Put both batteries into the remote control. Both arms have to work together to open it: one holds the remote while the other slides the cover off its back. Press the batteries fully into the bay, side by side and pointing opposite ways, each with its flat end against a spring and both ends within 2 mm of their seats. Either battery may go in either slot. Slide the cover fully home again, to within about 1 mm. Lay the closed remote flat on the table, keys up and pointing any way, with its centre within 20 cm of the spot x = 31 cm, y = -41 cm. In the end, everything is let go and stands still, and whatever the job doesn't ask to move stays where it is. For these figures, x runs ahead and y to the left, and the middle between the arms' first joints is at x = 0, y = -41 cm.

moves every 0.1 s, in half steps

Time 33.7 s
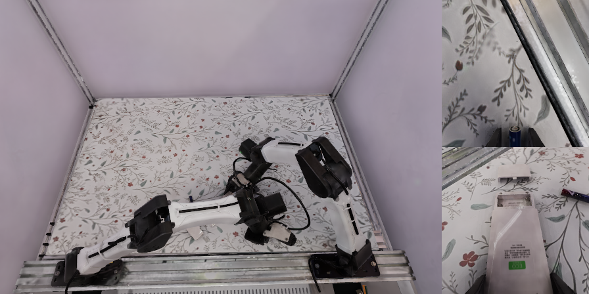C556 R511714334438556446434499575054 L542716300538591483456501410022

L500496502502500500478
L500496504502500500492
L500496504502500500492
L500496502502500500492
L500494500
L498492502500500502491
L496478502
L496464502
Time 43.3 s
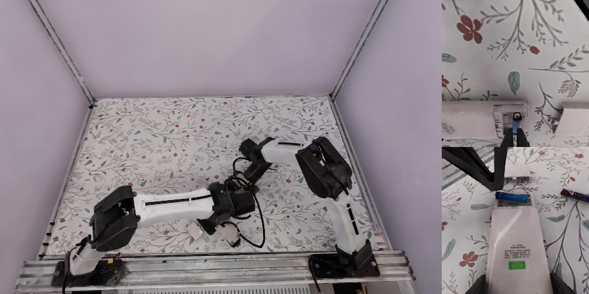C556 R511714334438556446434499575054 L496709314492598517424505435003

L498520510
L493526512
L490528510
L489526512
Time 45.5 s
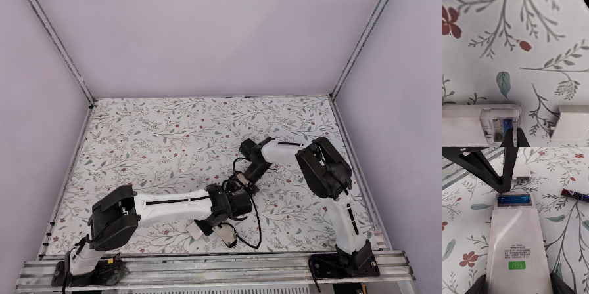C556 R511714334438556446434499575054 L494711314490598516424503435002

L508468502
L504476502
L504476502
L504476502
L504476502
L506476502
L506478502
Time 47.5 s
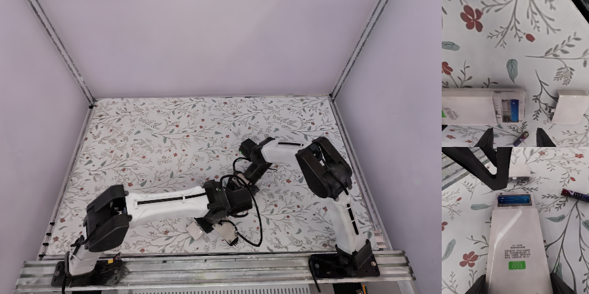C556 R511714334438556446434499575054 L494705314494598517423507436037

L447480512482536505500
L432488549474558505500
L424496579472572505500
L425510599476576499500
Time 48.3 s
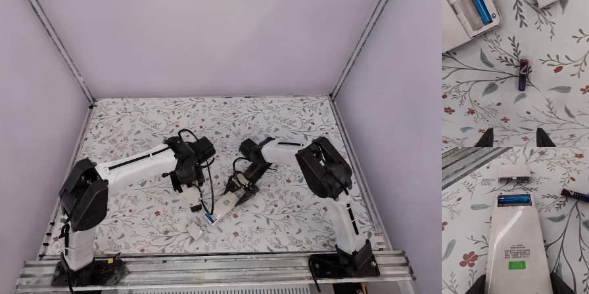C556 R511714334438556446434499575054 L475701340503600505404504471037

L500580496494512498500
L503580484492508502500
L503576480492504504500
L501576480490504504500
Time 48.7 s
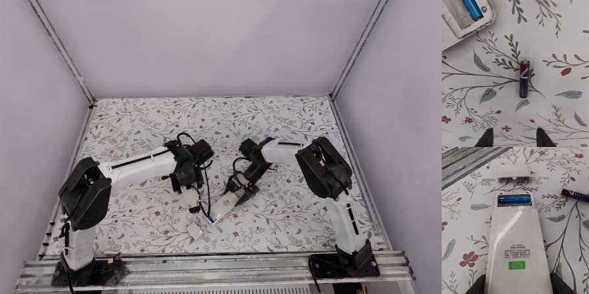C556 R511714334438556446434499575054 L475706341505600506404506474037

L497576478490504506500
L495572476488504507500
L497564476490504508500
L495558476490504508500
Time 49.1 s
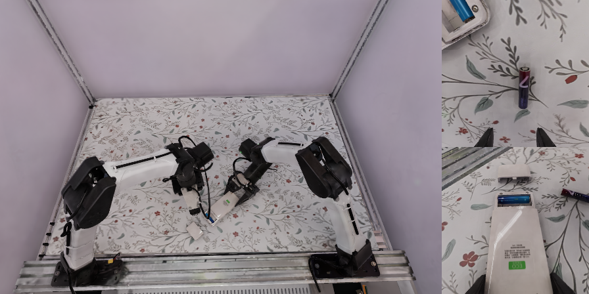C556 R511714334438556446434499575054 L475710340504600505404505474037

L493554476490502508500
L491552476490502508500
L493550476490502508500
L491550476490502508500
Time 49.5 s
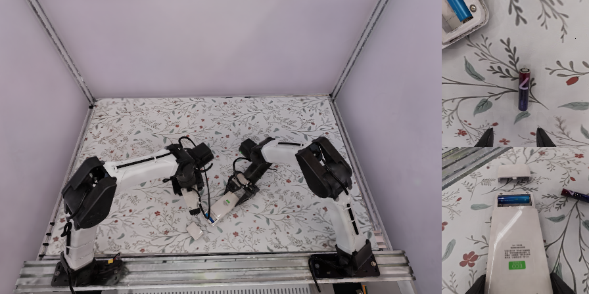C556 R511714334438556446434499575054 L475710340504600505404506474037

L493548476490502508500
L493548476490502508500
L493542478490502508500
L499528484492502504500
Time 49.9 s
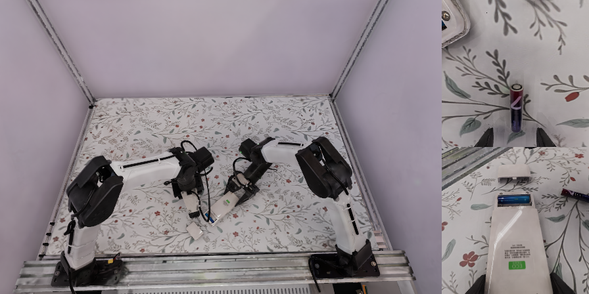C556 R511714334438556446434499575054 L474715339502600502403502474037

L502508490
L506496496
L502496498
L502496500
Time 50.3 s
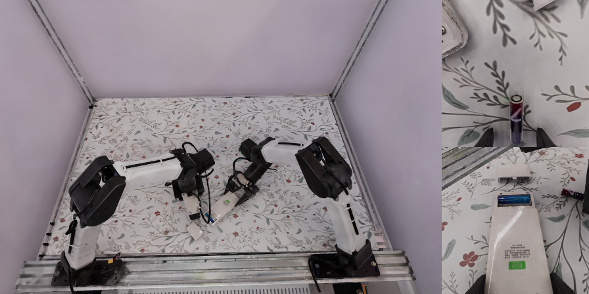C556 R511714334438556446434499575054 L474717338502600500403502475037

L500496502
L500496502
L500496502
L500496502
L500496502
L500496502
L500496502
L500496502
L500496502502500500462
L500496502502500500462
L500496502502500500478
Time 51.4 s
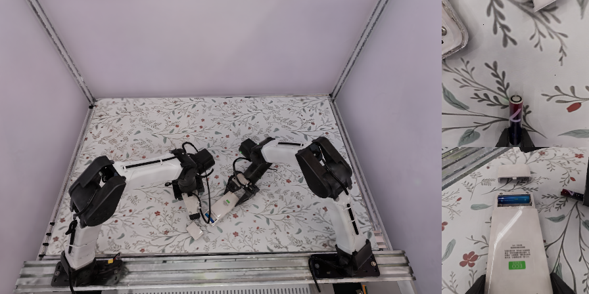C556 R511714334438556446434499575054 L474717338502600500403502475009

L500496502502500500492
L500496500502500500492
L500496502502500500492
L496494498500500502492
L494490496
L490476496498498504492
L486462493498496506492
L488442491503484512492
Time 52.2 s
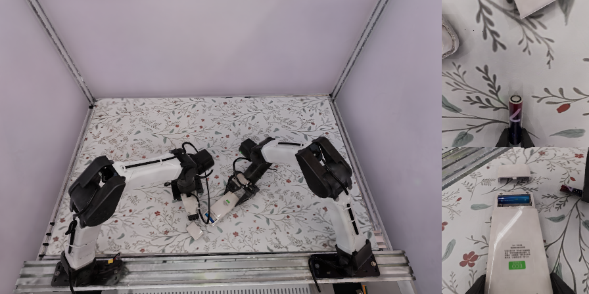C556 R511714334438556446434499575054 L473716336499600498403498474009

L496426492513470517492
L517420483531446521492
L529424469545426528492
L546438456553422522492
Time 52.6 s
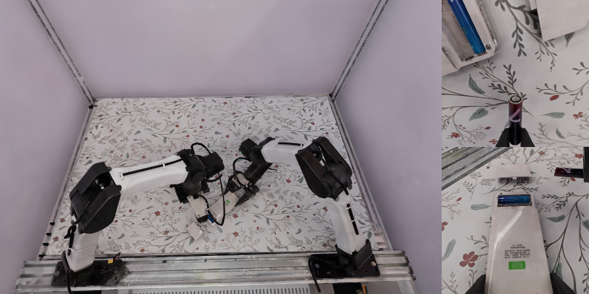C556 R511714334438556446434499575054 L476707333492599506408495460009

L554450454557422515492
L550488466546442506492
L543520482532458503492
L526542499518474503492
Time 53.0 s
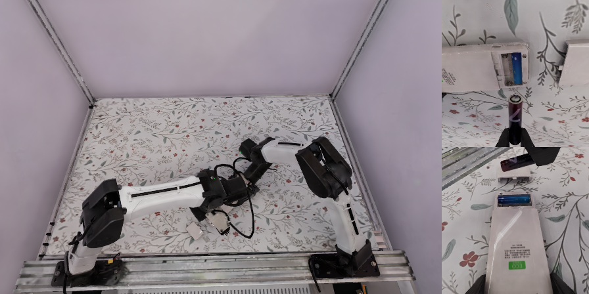C556 R511714334438556446434499575054 L489702323486596525421504439009

L520546511510486502492
L513538515508492502492
L513532515508494502492
L507526514506496502492
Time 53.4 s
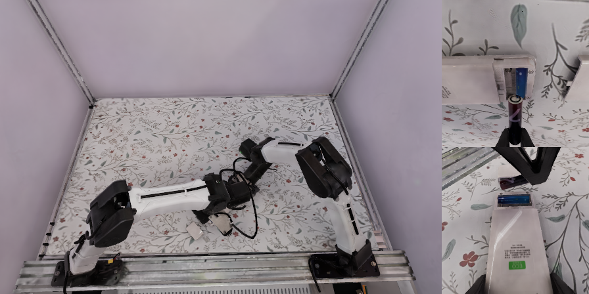C556 R511714334438556446434499575054 L489706323484595525423504436009

L505524512506496502492
L507518512506496502492
L505516512506496502492
L504516510506496502492
L504516510506498502492
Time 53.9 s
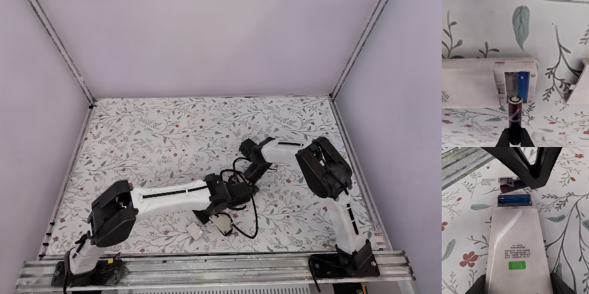C556 R511714334438556446434499575054 L490707323483595525423504436009

L504514510506498502492
L504514510
L504510508
L504502506
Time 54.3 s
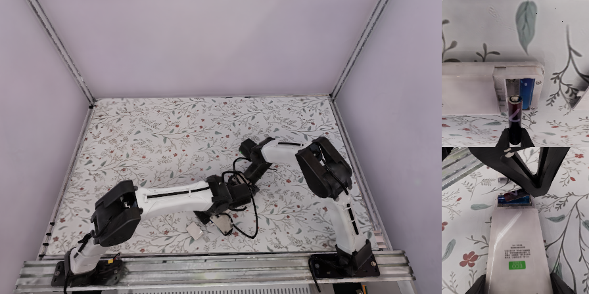C556 R511714334438556446434499575054 L489709324481594527424503435009

L506496502
L506492502
L504494500
L502496498
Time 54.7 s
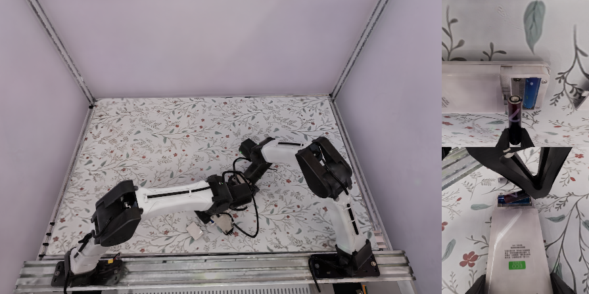C556 R511714334438556446434499575054 L490709325482594528424505435009

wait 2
L500500498
L500502498498498500492
L500510498
L502516496
L502522494
L502528492
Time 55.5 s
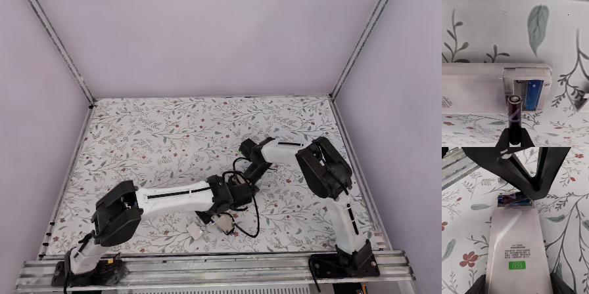C556 R511714334438556446434499575054 L491709325483594528424506435009

L500528490
L497526488
L492522490496498504492
L490520492496498506492
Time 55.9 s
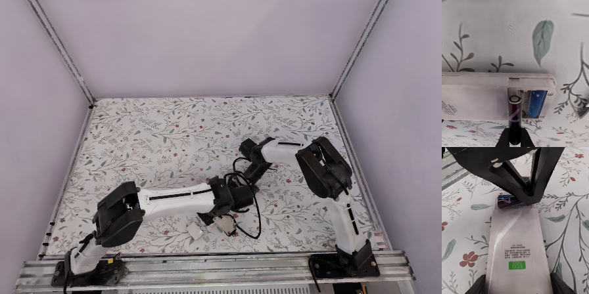C556 R511714334438556446434499575054 L492710324484594529424507435009

L488520493496498506492
L488520493496500506492
L488518493496500506492
L488518493496500506492
L488516493496500506492
L488516493496500504492
L488516493496500506492
L488516493496500506492
L490514494496500504492
L488514493496500504492
L488514493496500506492
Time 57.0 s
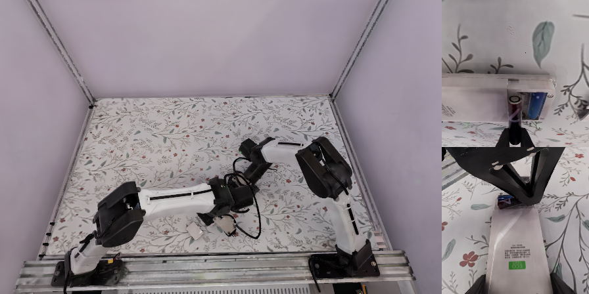C556 R511714334438556446434499575054 L492710324484594529425507435009

L488514495
L488514495498500506492
L488514495498500506492
L488514495498500506492
L490514496496500506492
L490514496496500506492
L490514496496500506492
L486510495496500506492
L484508497496500506492
L480500499496500506492
L478492501496498506492
L476490501496498506492
L476490499496500506492
L476490499496500506492
L476490499496500506492
L476490499496500506492
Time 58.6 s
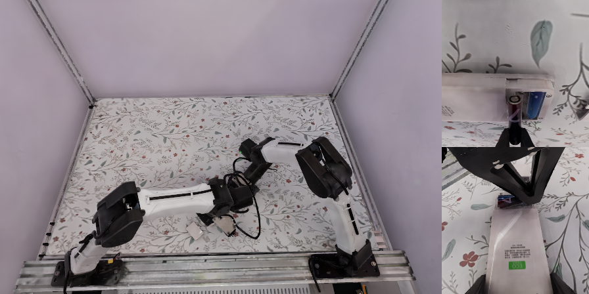C556 R511714334438556446434499575054 L492710324484594529425507435009

L478490499496500506492
L478490499496500506492
L486486501
L492482506
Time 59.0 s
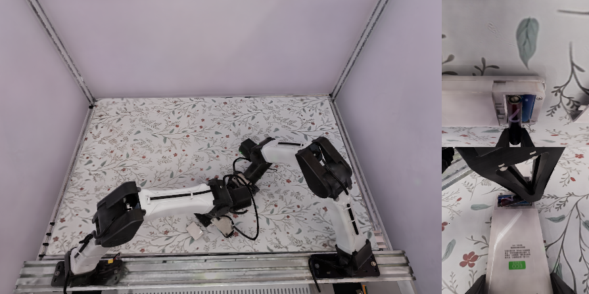C556 R511714334438556446434499575054 L490712323482594527425504434009

L494482506
L496482504
L498482500
L500484498
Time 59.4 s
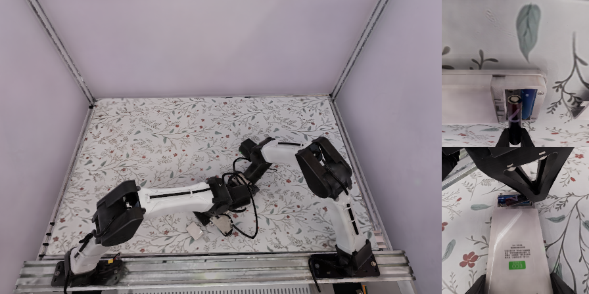C556 R511714333438556446434499575054 L489711324481594527425503434009

L500484498
L500484498
L502486498
L508492500
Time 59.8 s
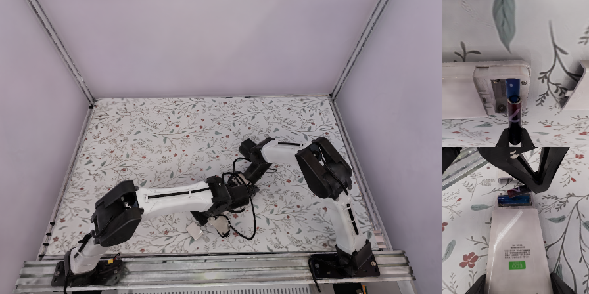C556 R511714333438556446434499575054 L486710323477594525424499435009

L518496505504498492492
L526496509507498488492
L526496509507498488492
L524498507507498488492
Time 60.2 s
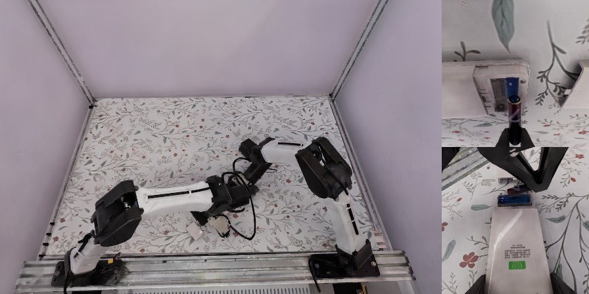C556 R511714333438556446434499575054 L487710323478594525424499435009

L518498507504498490492
L512498505504498494492
L504498504
hold
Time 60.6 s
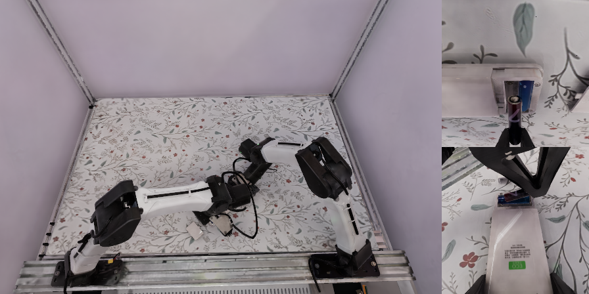C556 R511714333438556446434499575054 L489710324481595526425503434009

hold
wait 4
L492500498498502504492
L478502493496502510492
L472504491493502514492
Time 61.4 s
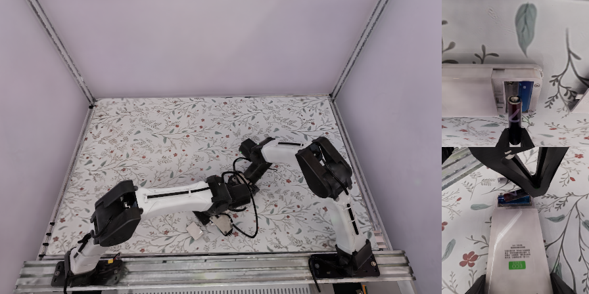C556 R511714334437556446434499575054 L489710324481595526425504434009

L474504491493502514492
L478504491495502512492
L484504493496502508492
L488504493496502506492
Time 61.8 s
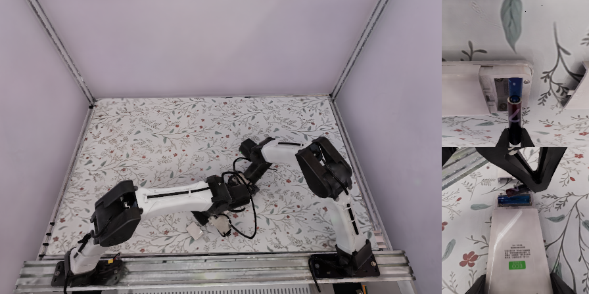C556 R511714334437556446434499575054 L487709323479594525425501434009

L488504495496502506492
L488504495496502506492
L490504496498502506492
L492504496
L494506496
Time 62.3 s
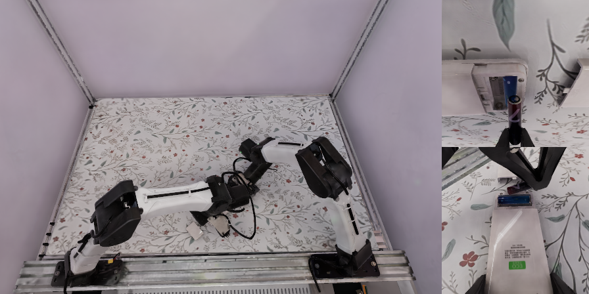C556 R511714334437556446434499575054 L486709323477594525425499434009

L496504498
L496506498
L498504498
L498504498
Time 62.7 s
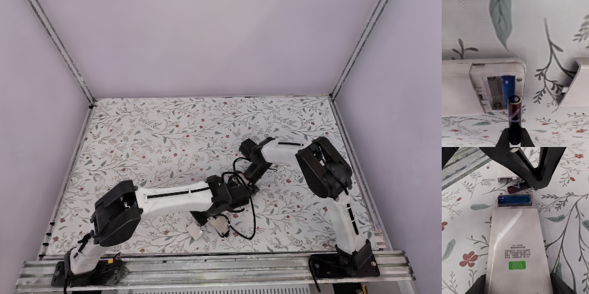C556 R511714334437556446434499575054 L486709323477594524425499434009

L498504500
L498504500
L498504500
L498504500
L498504500
L498504500
L502504500500500500492
L508504502502502498492
L514502503502502494492
L520502505504502492492
L526500507506502490492
L528500507507500488492
L526498507506500490492
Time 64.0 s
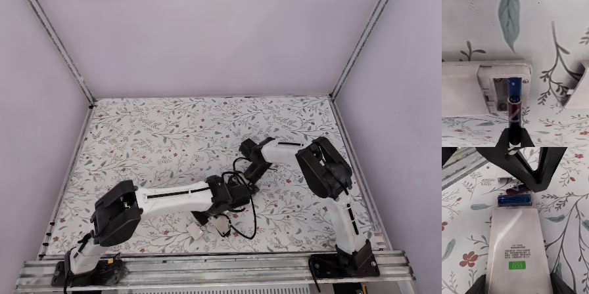C556 R511714334437556446434499575054 L487709323479594525424501435009

L524498505506500490492
L520498503504500492492
L520498503504500492492
L518498503504500494492
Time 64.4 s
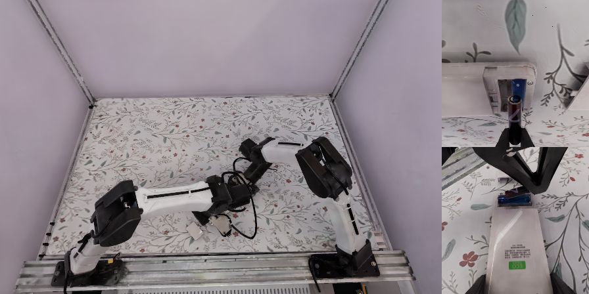C556 R511714334437556446434499575054 L488709323480594526424502435009

L518498503504500494492
L516498503504500494492
L514498503
L510498504
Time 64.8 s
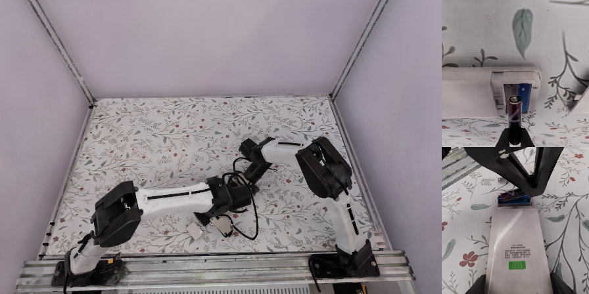C556 R511714334437556446434499575054 L490710323482594527424504435009

L506498504
L504498502
hold
hold
